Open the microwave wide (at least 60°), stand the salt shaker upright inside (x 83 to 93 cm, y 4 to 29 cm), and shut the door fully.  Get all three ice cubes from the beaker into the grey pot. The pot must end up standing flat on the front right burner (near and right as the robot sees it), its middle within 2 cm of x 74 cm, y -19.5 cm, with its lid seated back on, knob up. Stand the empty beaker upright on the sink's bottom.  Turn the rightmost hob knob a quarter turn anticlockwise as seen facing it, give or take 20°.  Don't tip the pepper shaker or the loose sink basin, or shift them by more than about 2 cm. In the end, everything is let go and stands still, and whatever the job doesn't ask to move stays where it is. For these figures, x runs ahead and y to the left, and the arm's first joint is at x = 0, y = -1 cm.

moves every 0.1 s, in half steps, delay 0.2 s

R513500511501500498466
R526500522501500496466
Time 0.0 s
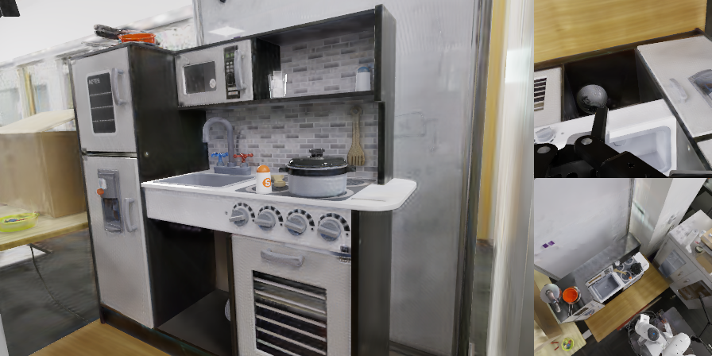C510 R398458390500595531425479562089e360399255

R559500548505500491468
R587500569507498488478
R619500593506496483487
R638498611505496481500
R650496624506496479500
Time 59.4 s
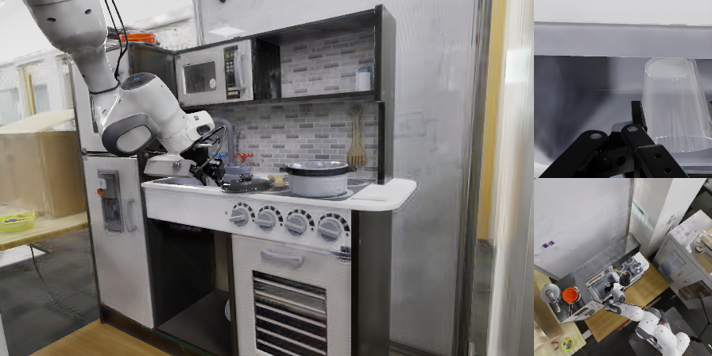C510 R465544476532574559413499549047e410431363

R512504519507500494490
R507504515504500495490
R506502513
R507502511
R505504508
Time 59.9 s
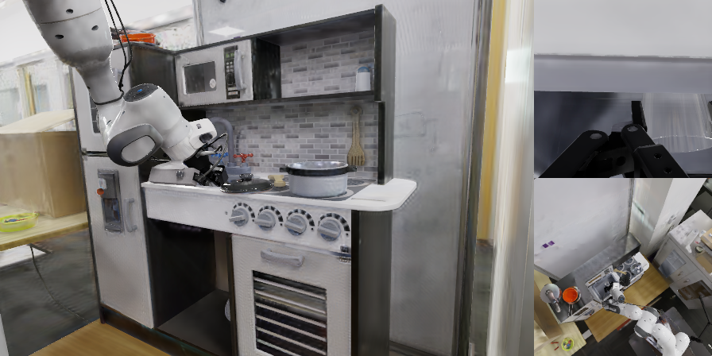C510 R466546478534573560413500549047e411436365

R504504506
R503504503
hold
hold
hold
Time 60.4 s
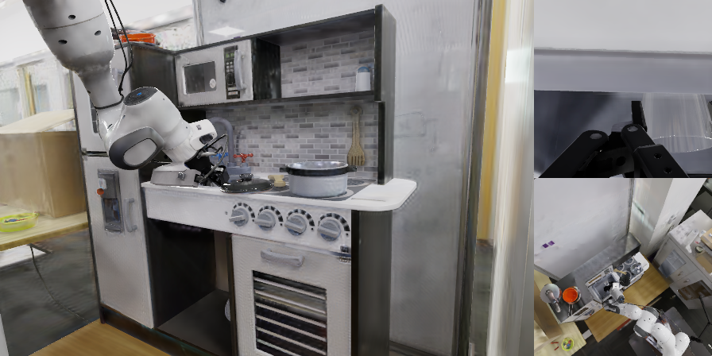C510 R467546479535571561413501550047e411437366

hold
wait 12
R499502497500500500540
R499502497500500500540
R499502497500500500540
R498498499500500500536
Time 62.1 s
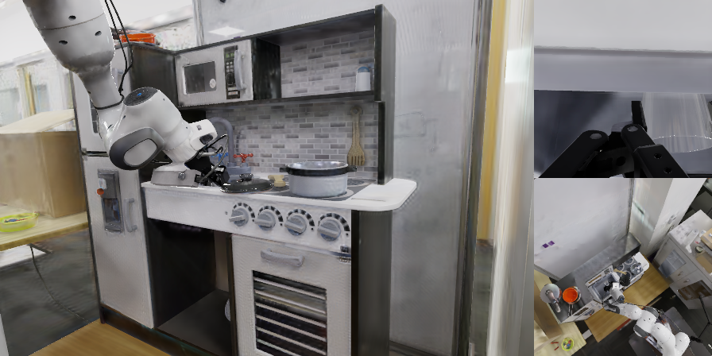C510 R467546479535571561413501550054e411437366

R497472497502500501527
R495452492502500501518
R488418476500500500509
R481390459
R492364435491498507500
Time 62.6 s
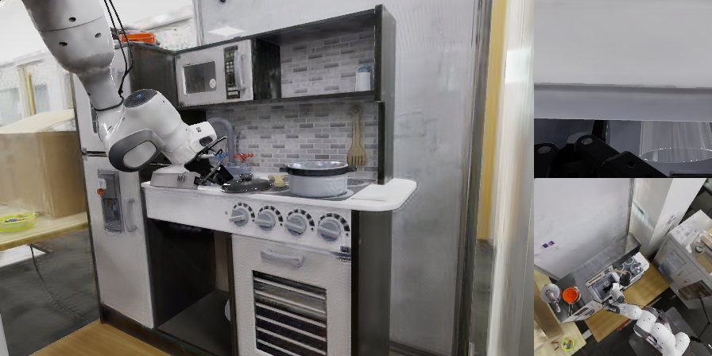C510 R466546478535571561413501550090e409434365

R504352416481498512500
R521350397471496519500
R528348385468498522500
R534378370467502526500
R540412359467506526500
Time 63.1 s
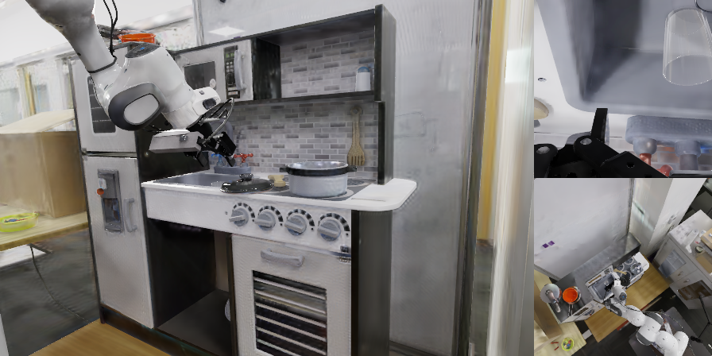C510 R471523469531579553411503546090e402418357

R550466350468512524500
R555504348470516523500
R550536367476518519500
R542552388481516516500
R527570427487512512500
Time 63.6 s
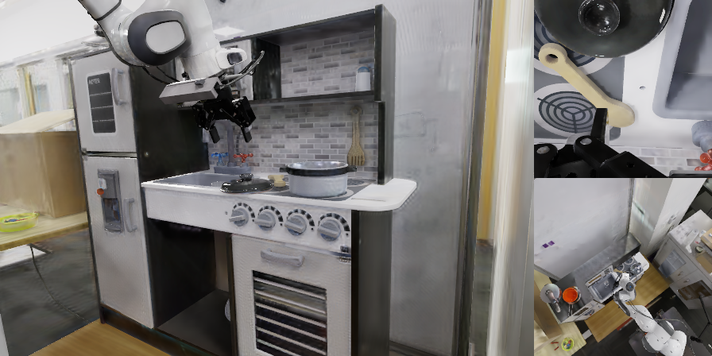C510 R484515444523591534415502552090e398406347

R521584456492508510500
R511580487495504507500
R506572507
R504544518
R508518524506500500500
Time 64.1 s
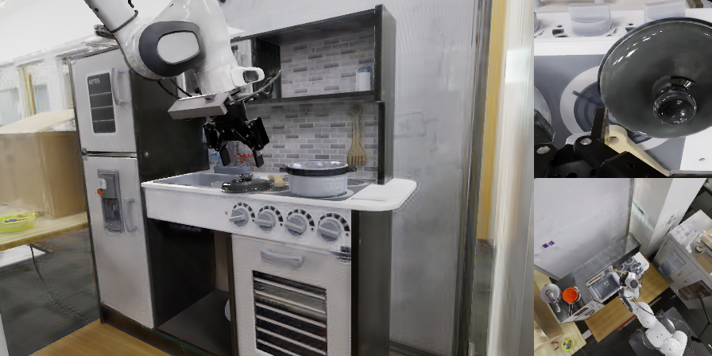C510 R487529431520595525418502557090e401407348

R508500524509500499500
R509492522509500499500
R508492520508500501500
R505494515506498500500
R505498510
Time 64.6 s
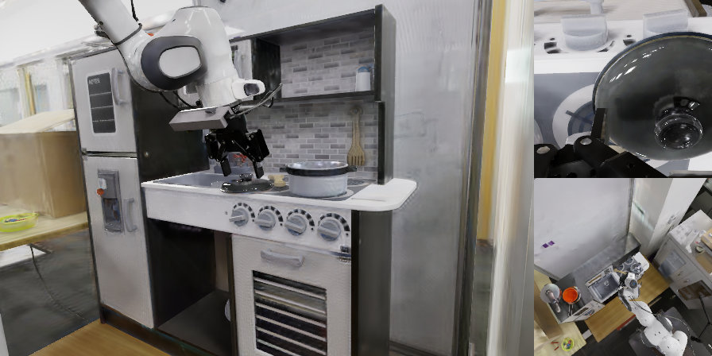C510 R488531433520595526419501558090e403410351

R502500505
hold
hold
hold
hold
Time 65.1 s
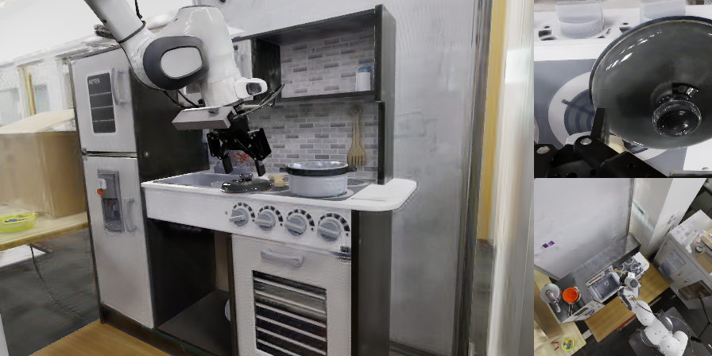C510 R488531435519594528418500557090e404410350

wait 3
R500500500498500499460
R500502500498500499460
R498502499498500499460
R499502497498500499460
R499500497500500500460
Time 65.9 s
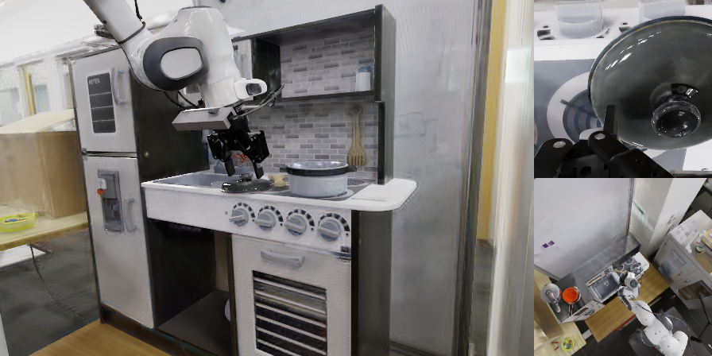C510 R488531435519594528418500557069e404410351

R501500498500500500460
R501500498500500500460
R501500498500500500460
R499500497500500500469
R499500497500500500469
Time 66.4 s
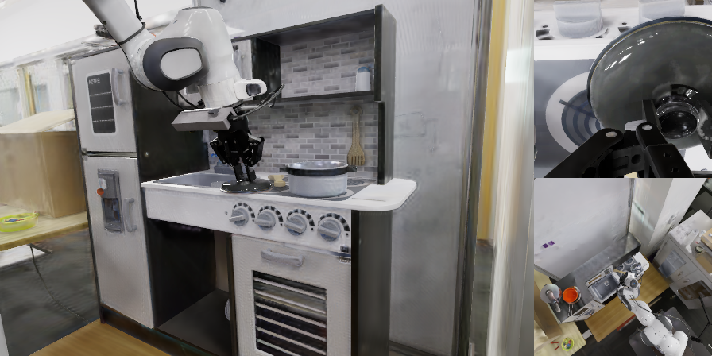C510 R488531435519594528418500557031e403410351

R501482496500500500469
R502464494
R505424491
R505388491
R518370481
R530368471500502506490
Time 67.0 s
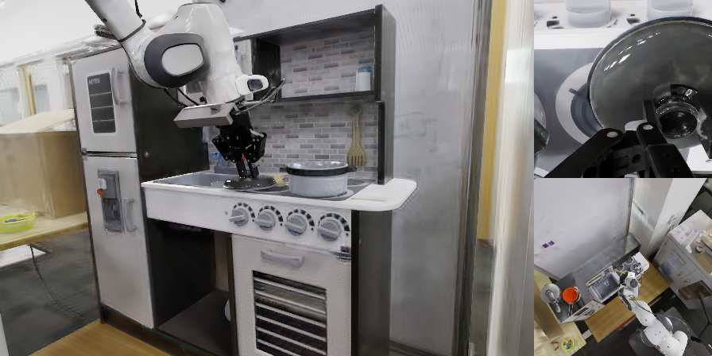C510 R491526435522593528417503556031e403409349

R566400450499502508490
R597432434497504507490
R622466424495502507490
R638488423496498505490
R623520439496498505490
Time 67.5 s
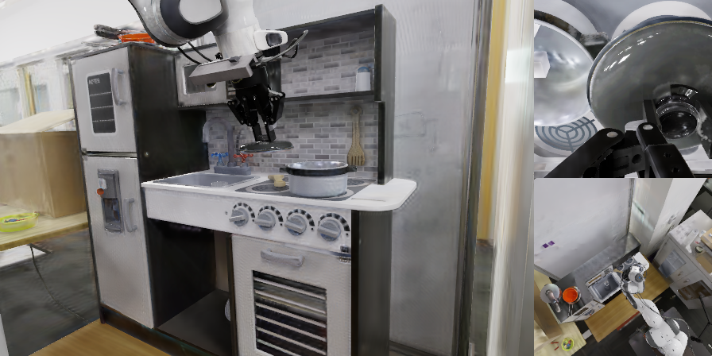C510 R505508427522593529419501558031e406404342

R603546459498496506490
R563560485500496506490
R535560503500496504490
R514540514
R506518519
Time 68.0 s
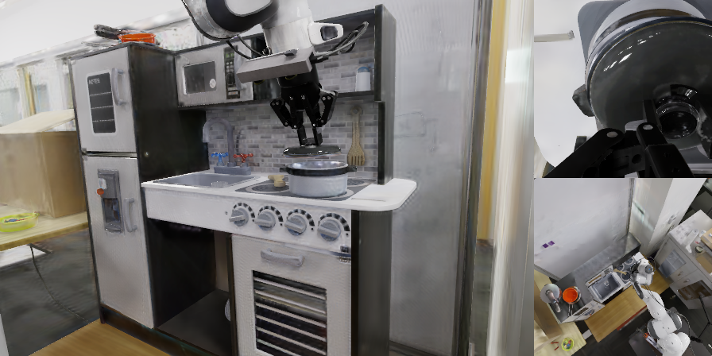C510 R524514415521594526418502558031e416408342

R504502518
R502502511
R501502509
R502502507
R502500507
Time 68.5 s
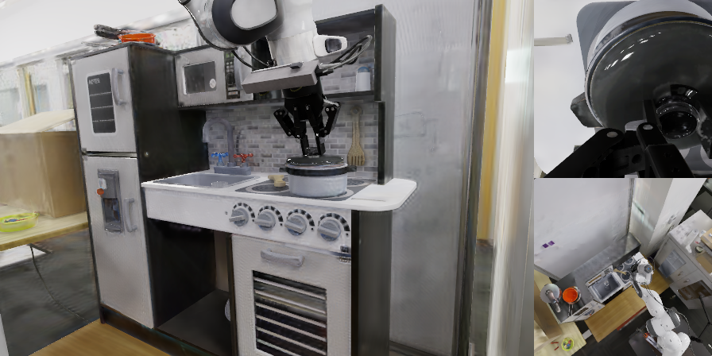C510 R524516417521594527418502557031e418410344

R500500504
hold
hold
hold
hold
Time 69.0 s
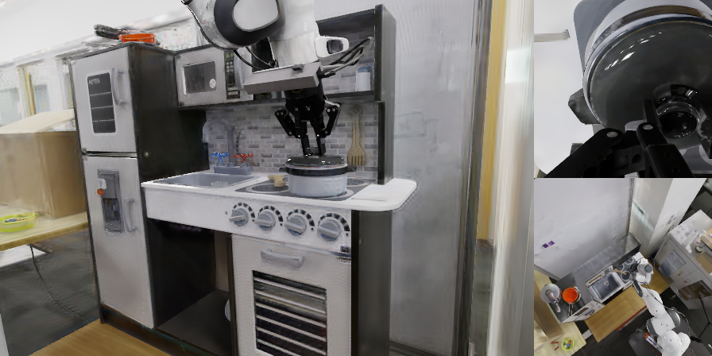C510 R525516418520594528418501557031e419411344

R501502498
R506504496
R510504495
R514504492
R514502490
R514502492
R515498501
R517498511
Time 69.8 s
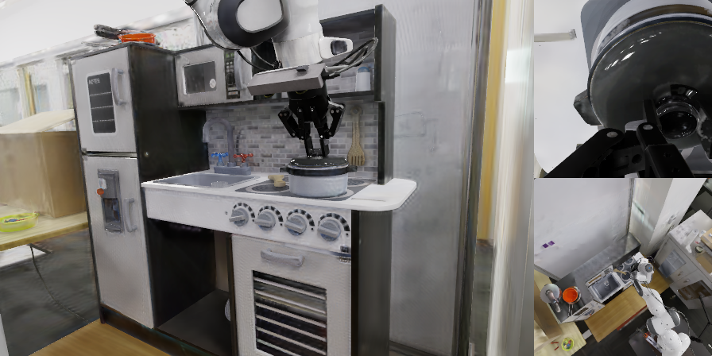C510 R527517417520594528418501557031e420412344

R520498516
R521498518
R516498514
R511498511
R506498507
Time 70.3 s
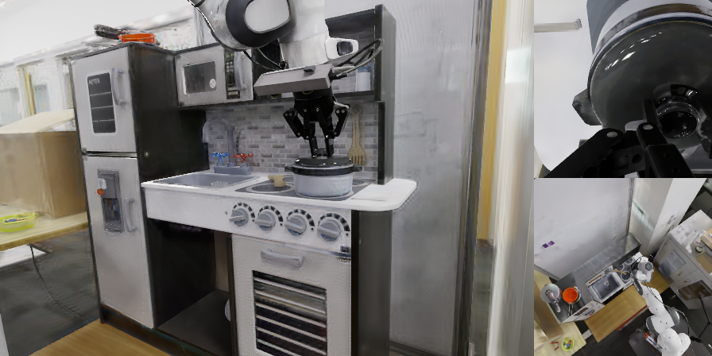C510 R530517419520594528417501556031e422414345

R503498503
hold
hold
hold
hold
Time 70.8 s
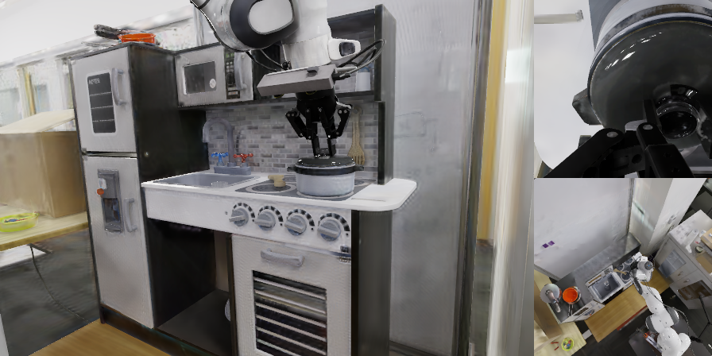C510 R530517419520594528417501556031e422415346

hold
hold
R500498500499502502518
R500498500500502500517
R501498498500502500518
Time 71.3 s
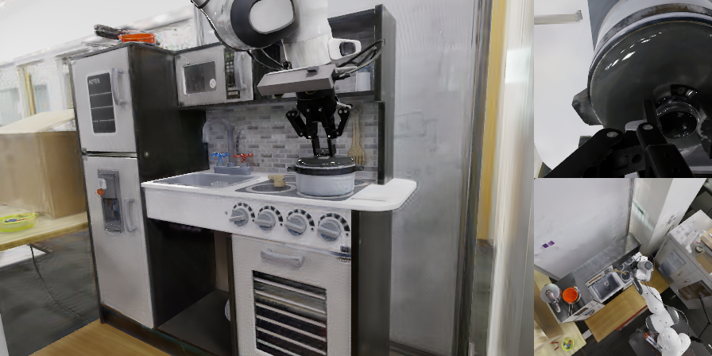C510 R530517420519594528418500557031e422415346

R501500498498500499511
R496484492
R492468486
R485452467505504504500
R475436448510508508500
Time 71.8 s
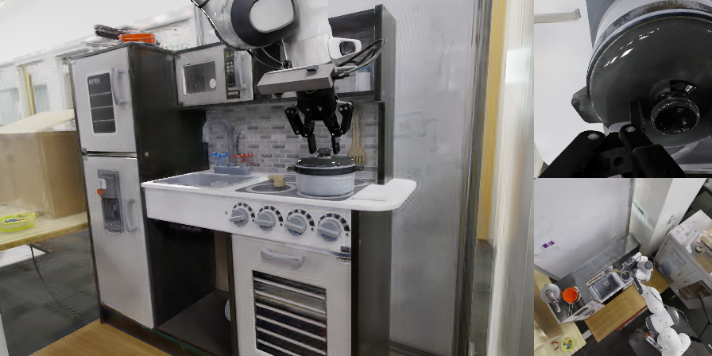C510 R531516420520594528418500557049e422414344

R463448422522514517500
R449466402531520525500
R439486388541524532500
R431498380547524535500
R429506382553524535500
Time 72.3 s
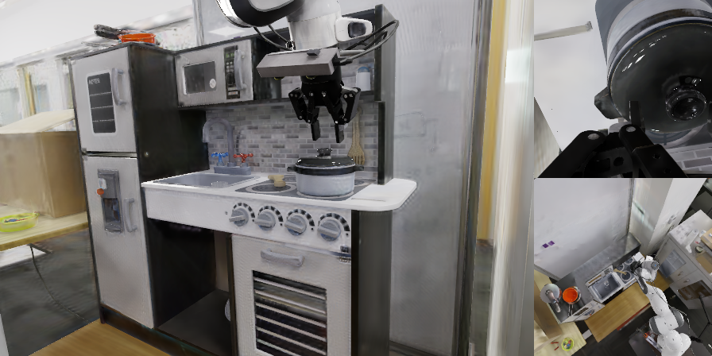C510 R530510410515591538426485566049e422408337

R429510388556526534500
R436522403558526534500
R442534416558526534500
R454550436558526532500
R465564451559526531500
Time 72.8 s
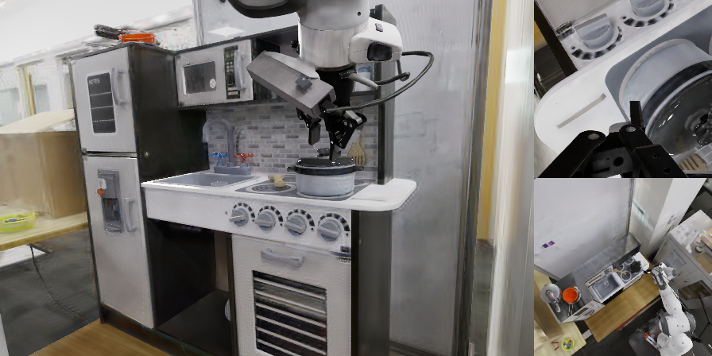C510 R524514391505575566449445566049e427402324

R478580466559526531500
R490596475559526531500
R496606482557526530500
R500612483556526532500
R506610485557526530500
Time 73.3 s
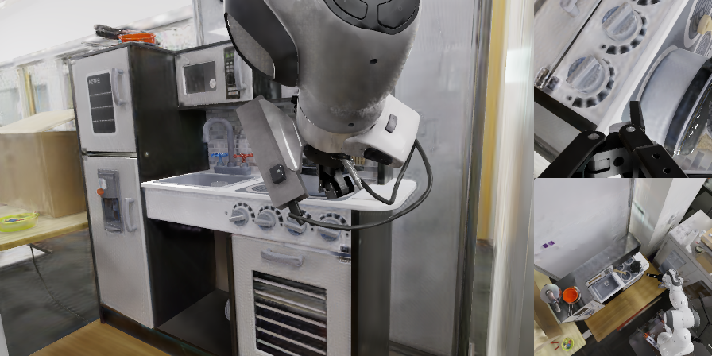C510 R521526384505544590476413544049e438410318

R511610487559528531500
R514604490555526529500
R514600492552526528500
R515584516541520522500
R519566539532516516500
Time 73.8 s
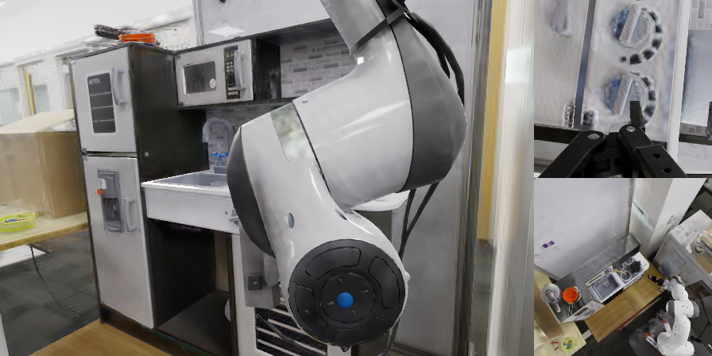C510 R522543381515510598501400510049e455429314

R521542570520510510500
R522524589511504506500
R517514585504502506500
R513514573
R506522547493500506500
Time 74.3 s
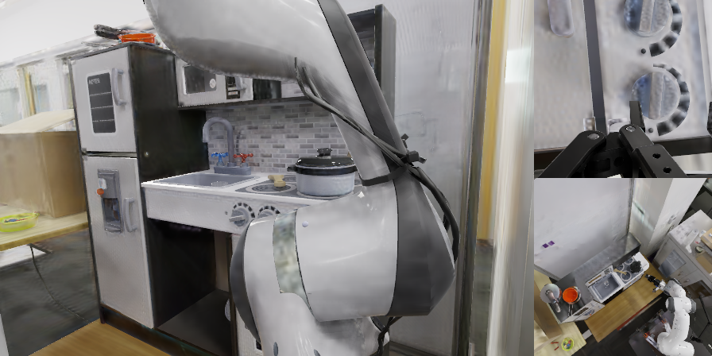C510 R526548391522493597507401492049e462444313

R500526523492500505500
R497530509492502505500
R495530502492502505500
R495530502492502505500
R495528502490502505500
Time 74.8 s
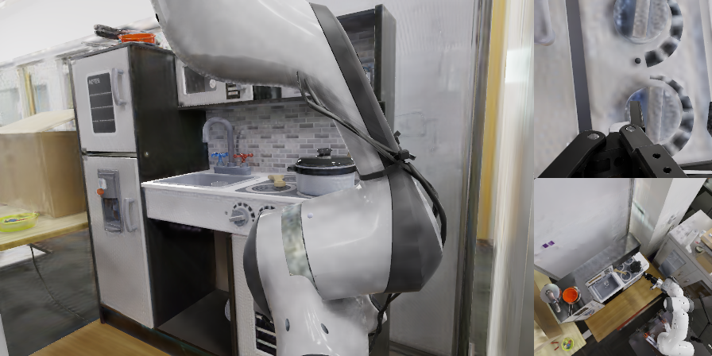C510 R528548397521492597507401491049e462446316

R494522504492502504500
R494514504495500502500
R492508504
R496504500
R497500497
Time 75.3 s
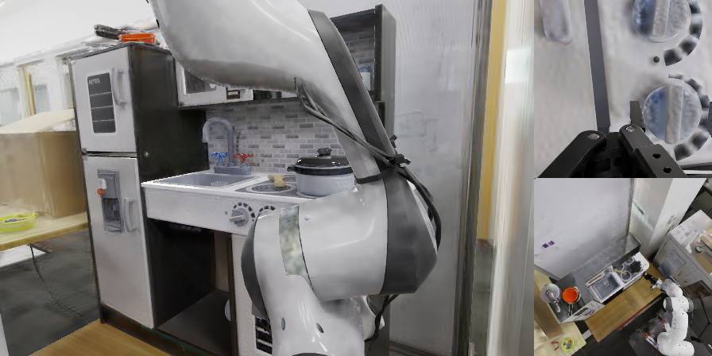C510 R527551398522496597509401494049e462447316

R500498496
R500498496
R500498496
R499498497
R498496499
R496496500
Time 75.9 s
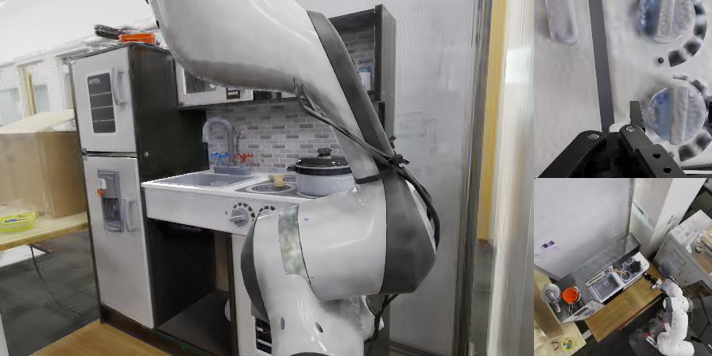C510 R527552397522497597509401495049e461447317

R496496500
R496496499
R498496499
R498496499
R498496499
R498496499
R498496499
R498496499
R498494499500500500460
R498494499500500500460
R500494500500500500460
R500496500500500500464
R499498502500500500473
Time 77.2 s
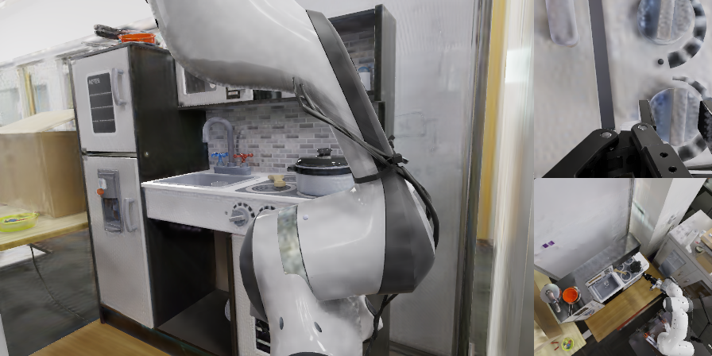C510 R527551397522497597509401495028e461446317

R499500502500500500482
R500502500496500494487
R500502500492500486487
R499502502483500472487
R499504502473500458490
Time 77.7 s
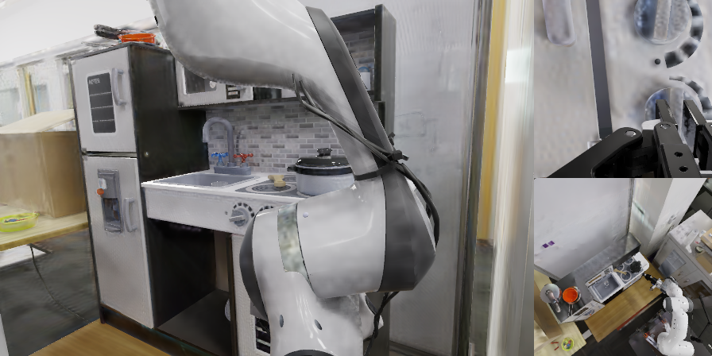C510 R527551397522497598508400495014e461445317

R499504502462502443490
R499504502454502434490
R500504500451502426490
R500506500450502424490
R500506500448502423490
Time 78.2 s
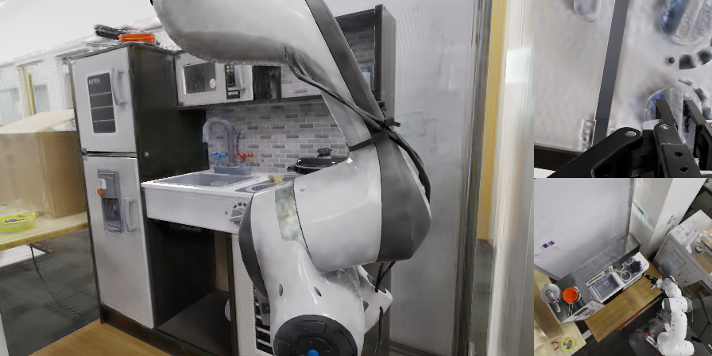C510 R527551397522509597477404514013e458440321

R500506500448502423490
R502506501448502423490
R502506501448502423490
R502506501448502423490
R503506499448500423490
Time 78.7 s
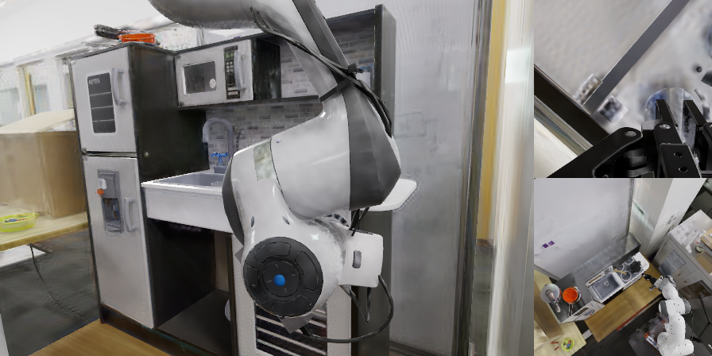C510 R527551397532525592438432540013e451431328

R503506499451500431490
R503506499455500436490
R503506499463500450490
R503506499470500461490
R503506499479498475490e480498525
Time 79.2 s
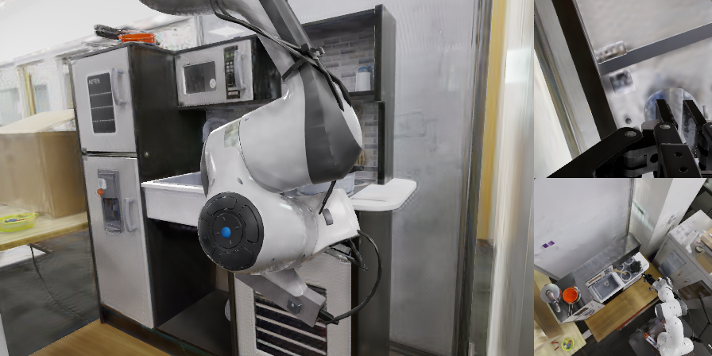C510 R527551397545532584419474553013e444426334

R503506499485498484490e487500519
R502506501489498489490
R502506501492498493490
R502506501494500493490
R502506501494500493490
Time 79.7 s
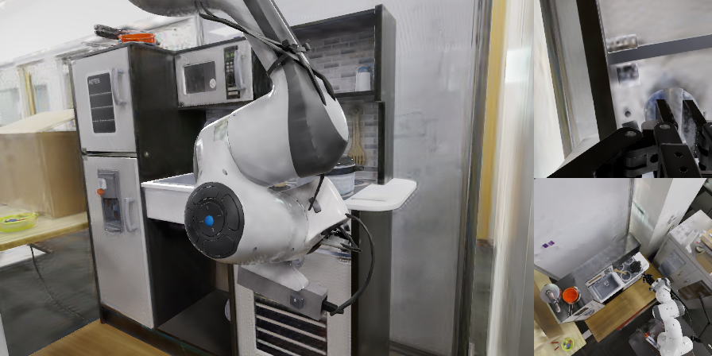C510 R527551397547534582417484554013e442425337

R502506501494500493490
R502506501
R502506501
R502506501
R503506499499500502540
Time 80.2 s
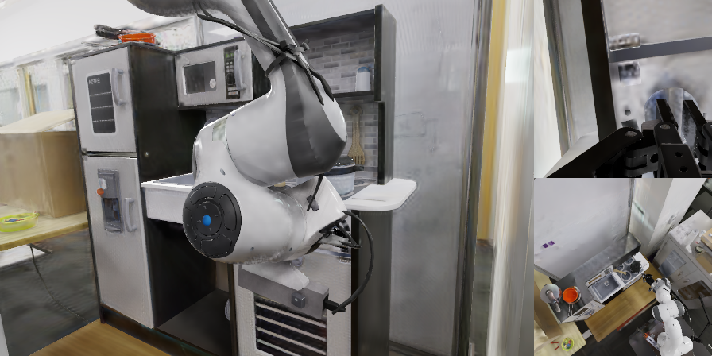C510 R527551397548534581417488554013e441425337

R503506499499500502540
R503506499499500502540
R501502503501500503537e497504507
R492494486502500501529e492494505
R483488472502500501520
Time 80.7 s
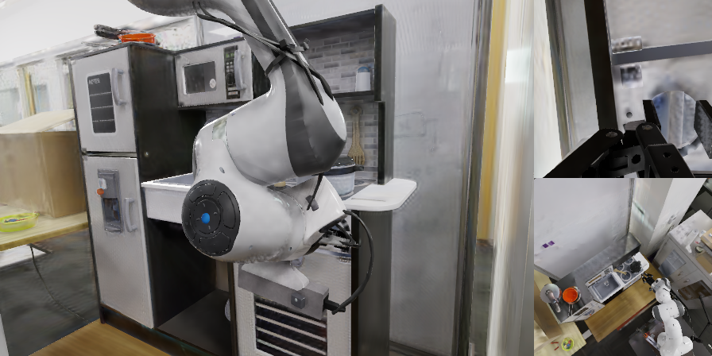C510 R527552396548535581417489554041e441425337

R467476441502500501511
R449460415
R444450415e464442482
R443448425e461444485
R453456455504494500500
